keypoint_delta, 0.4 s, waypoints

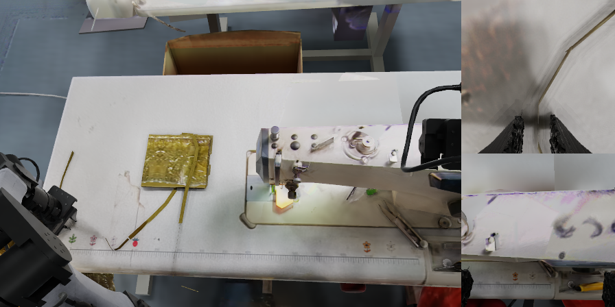R 284 550 260, 3 89 45, 100 1 -7, 94. L -453 850 242, 0 100 -1, 51 1 86, 21. Camera 864, -8 90 43, 100 9 0

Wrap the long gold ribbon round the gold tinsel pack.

R500500500 L499504501495499492505500508
